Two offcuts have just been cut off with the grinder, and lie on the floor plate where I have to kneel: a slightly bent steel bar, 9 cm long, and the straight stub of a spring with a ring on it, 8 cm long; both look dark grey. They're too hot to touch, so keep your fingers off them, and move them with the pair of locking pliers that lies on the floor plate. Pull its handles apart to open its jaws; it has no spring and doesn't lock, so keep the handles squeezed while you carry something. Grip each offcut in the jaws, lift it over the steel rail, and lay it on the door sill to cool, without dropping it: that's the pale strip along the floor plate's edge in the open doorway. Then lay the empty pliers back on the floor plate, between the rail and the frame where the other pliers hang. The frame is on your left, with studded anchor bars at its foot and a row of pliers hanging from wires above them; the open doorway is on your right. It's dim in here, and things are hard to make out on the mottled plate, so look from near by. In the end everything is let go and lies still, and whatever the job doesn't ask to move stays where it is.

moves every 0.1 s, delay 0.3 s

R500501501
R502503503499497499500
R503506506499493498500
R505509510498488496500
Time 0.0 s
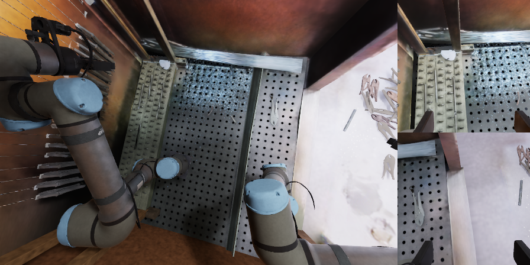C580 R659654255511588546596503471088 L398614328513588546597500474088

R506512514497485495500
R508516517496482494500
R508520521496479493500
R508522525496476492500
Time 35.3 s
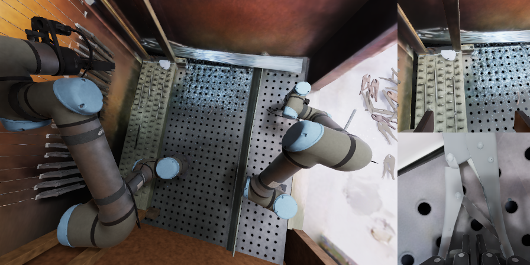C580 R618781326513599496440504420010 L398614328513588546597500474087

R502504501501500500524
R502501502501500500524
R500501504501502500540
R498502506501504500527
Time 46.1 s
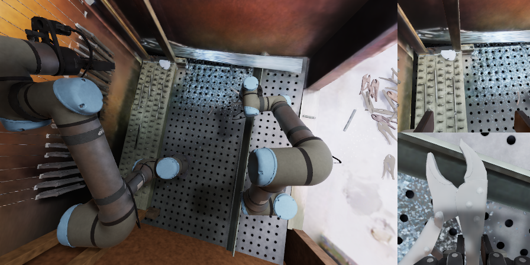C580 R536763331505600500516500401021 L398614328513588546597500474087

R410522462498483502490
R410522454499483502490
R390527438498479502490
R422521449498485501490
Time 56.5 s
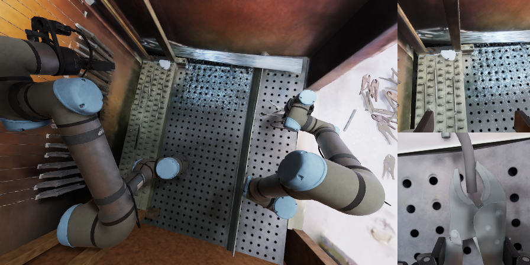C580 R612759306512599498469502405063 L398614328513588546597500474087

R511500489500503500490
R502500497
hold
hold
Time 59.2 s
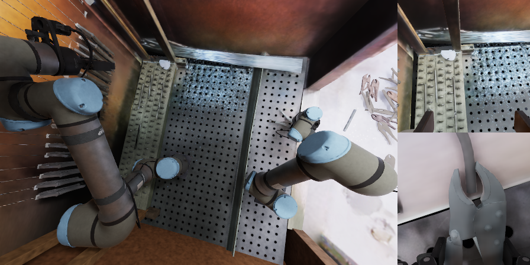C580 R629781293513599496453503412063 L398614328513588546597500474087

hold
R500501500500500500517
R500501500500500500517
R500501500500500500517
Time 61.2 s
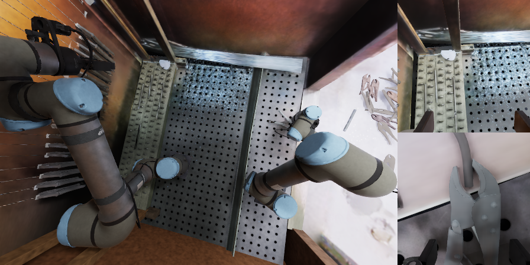C580 R627779294513599496450503414080 L398614328513588546597500474087

R490499508500502500460
R487499511500501500460
R487500510500501500460
R491500507500501500463
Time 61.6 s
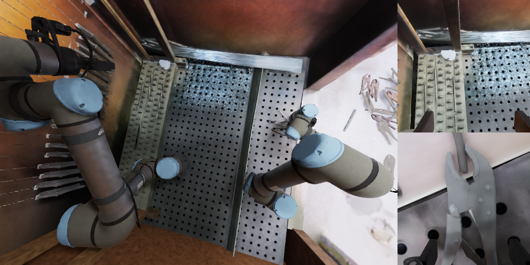C580 R623778296513599496446504416072 L398614328513588546597500474087

R491502507500501500470
R490503508500502500483
R487504510501502500500
R487503510501503500500
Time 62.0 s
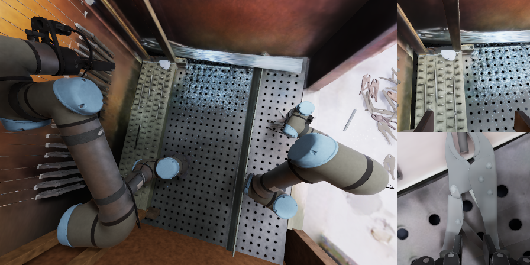C580 R619778299513599496444504417019 L398614328513588546597500474087

R490502508
R492505507
R493508506
R495510505
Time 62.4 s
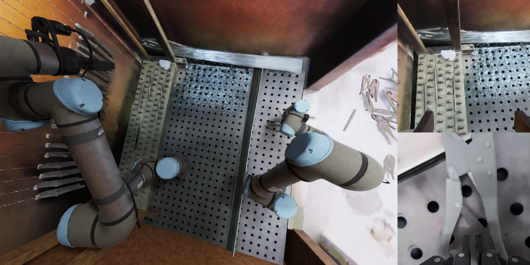C580 R614779302513599496442504419010 L398614328513588546597500474087

R498510502
R501509501
R501508500
R501505501500500499524
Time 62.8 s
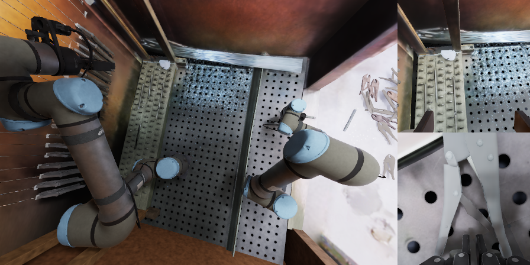C580 R612782304513599496442504419010 L398614328513588546597500474087

R502502501500500499524
R500502503500502500540
R499502506501504500527
R498504507501506500531
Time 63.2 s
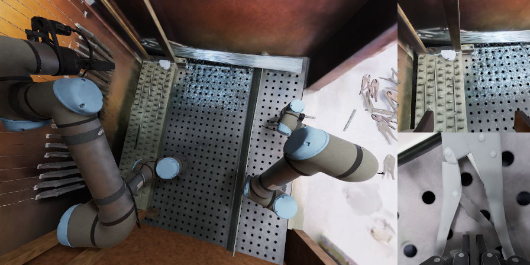C580 R612784304513599496442505419017 L398614328513588546597500474087

R497504507501505500519
R498505508500505500529
R497506509500505500517
R498506508500505499522
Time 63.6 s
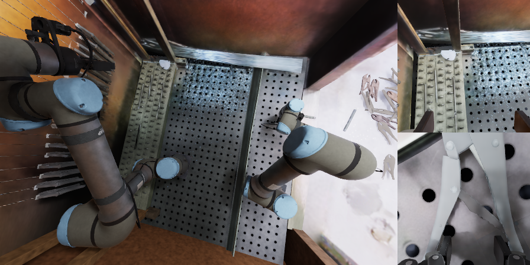C580 R611785306513599496438505422057 L398614328513588546597500474087

R498505506501504499510
R499503504501502500508
R499501503
R498497502
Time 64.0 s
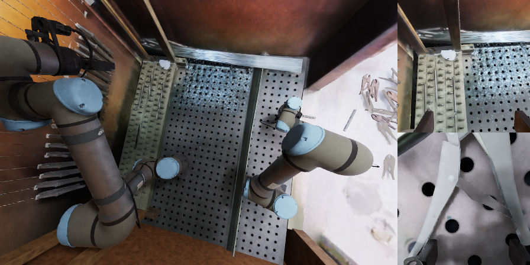C580 R610787309513599496433506426084 L398614328513588546597500474087

R498493502
R498488502500500500492
R498484502500500500492
R499488502500500500493
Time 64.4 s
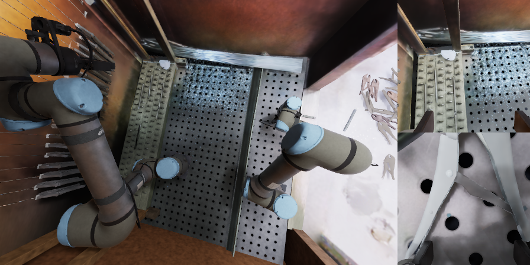C580 R610787310513599496432506427088 L398614328513588546597500474087

R500487500500499499480
R501487498500498499481
R501488497500498500480
R501492498500498500462
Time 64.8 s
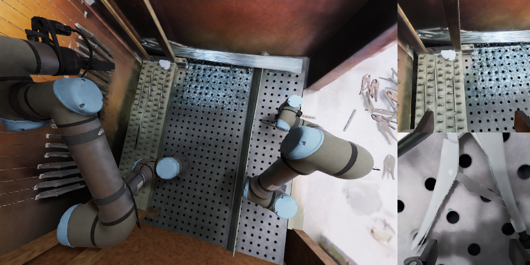C580 R609783310513599496432506427080 L398614328513588546597500474087

R502494498500498500469
R502495499500498500470
R501498500500499500486
hold
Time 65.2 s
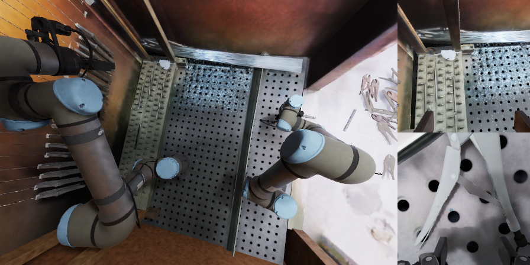C580 R609780309513599496434506425052 L398614328513588546597500474087

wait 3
R504499495500498500500
R507499490500497500500
R509498486499496500500
R508498486499496500500
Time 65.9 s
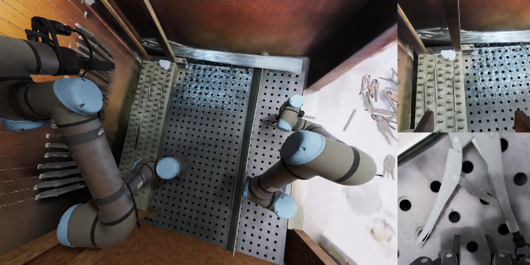C580 R609779309514599496435506424030 L398614328513588546597500474087

R509498486499495500500
R509499486500495500500
R506499491
R505499490500497500500
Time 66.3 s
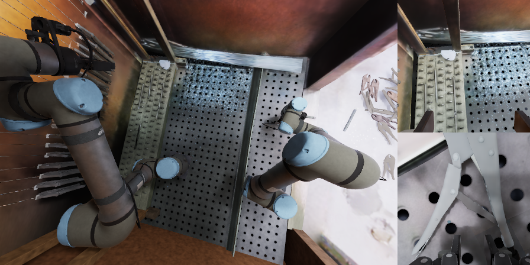C580 R612778304514599496439505421030 L398614328513588546597500474087

R507498489499497500500
R509498486499496501500
R509498486499496501500
R508498486500496500500
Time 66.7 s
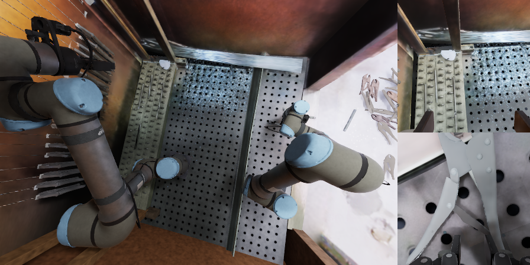C580 R615778300514599496443505418030 L398614328513588546597500474087

R508498486500495500500
R506499491500497500500
R506500491499496500500
R507501490499494500500
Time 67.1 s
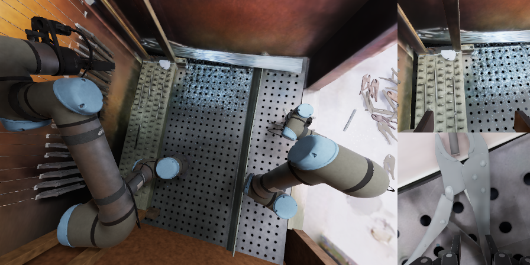C580 R618777295514599496447504415030 L398614328513588546597500474087

R509502488499493500500
R507503492500496500500
R504505495
R502508496
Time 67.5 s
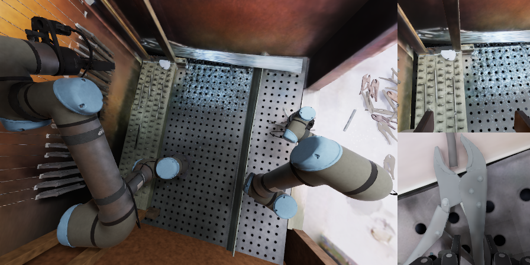C580 R620778291514599496453503412030 L398614328513588546597500474087

R501511497
R501511499
R501510499
R501506499
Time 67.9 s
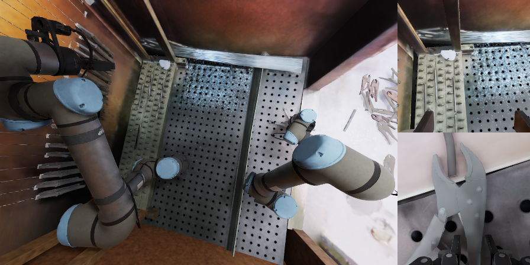C580 R622779290514599496455503411030 L398614328513588546597500474087

R500502499
hold
R499499500
R499498500500500501470
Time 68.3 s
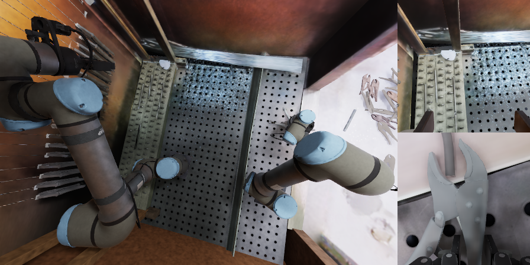C580 R623782290514599496455503411030 L398614328513588546597500474087

R500497500500500501470
R500498500500500500471
R501498501500500500479
R501496501500500500479
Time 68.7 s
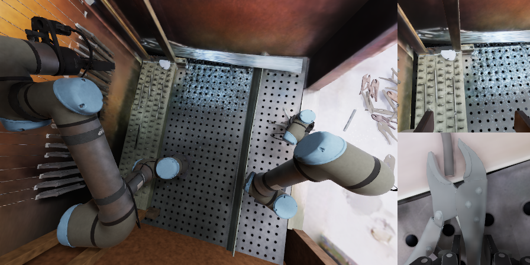C580 R622782289514599496455503411025 L398614328513588546597500474087

R501495500500500500479
R501489500
R500486500
R500485500
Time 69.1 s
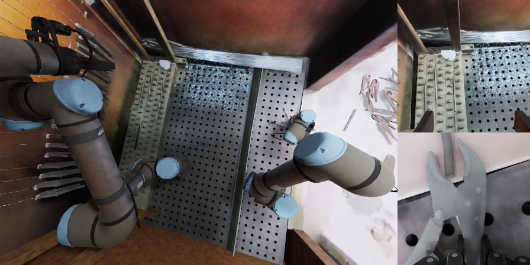C580 R622781289513599496455502411021 L398614328513588546597500474087

R500486500
R500485500
R500483501
R501483501
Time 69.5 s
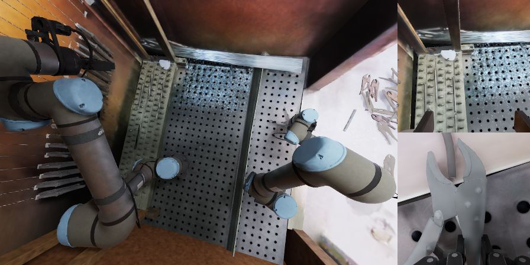C580 R622777289514599496455502411021 L398614328513588546597500474087

R501483501
R501483501
R501482501
R501486501
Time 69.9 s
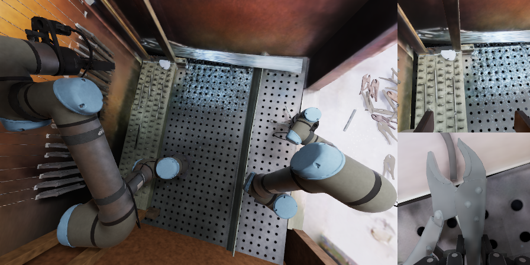C580 R622771289514599496455502411021 L398614328513588546597500474087

R501486500
R500486500
R501482500
R501483501
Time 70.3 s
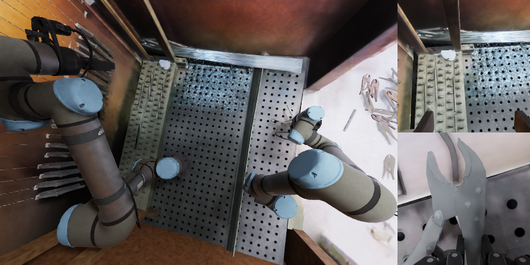C580 R622766289514599496455502411021 L398614328513588546597500474087

R501483501
R501483501
R500482500
R501486500
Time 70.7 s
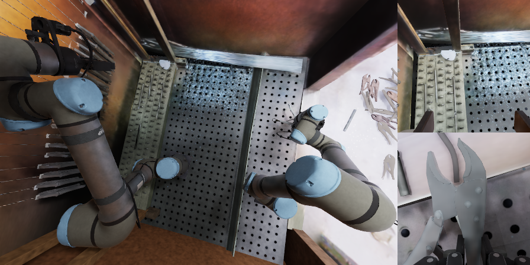C580 R622760289514599496455502411021 L398614328513588546597500474087

R501488500
R501488501
R501490501
R500495501
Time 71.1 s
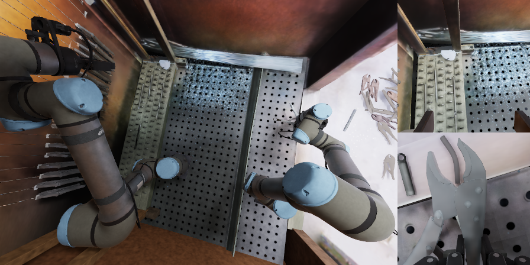C580 R622755289514599496455502411021 L398614328513588546597500474087

hold
hold
hold
hold
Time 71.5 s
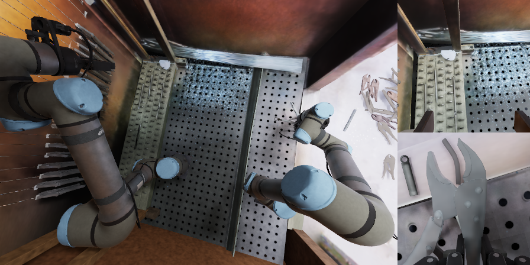C580 R622753289514599496455502411021 L398614328513588546597500474087

R495500503
R480502510501498501490
R458504520501496501490
R434508527501493502490
R412510530501492503490
R394513526501491504490
R379514519501490504490
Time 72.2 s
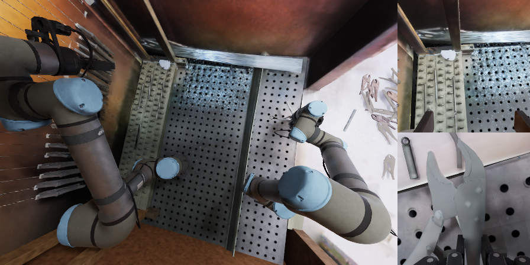C580 R613753294513599497458503409021 L398614328513588546597500474087

R369516507501489504490
R364516495500489504490
R364516481499489504490
R371516469498489504490
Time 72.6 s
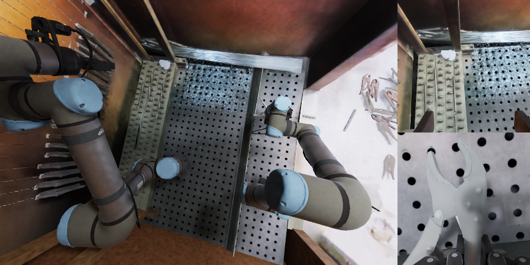C580 R573758303509600500469503405021 L398614328513588546597500474087

R382516458498490503490
R398514455498491503490
R417511456499493502490
R439509463499495502490
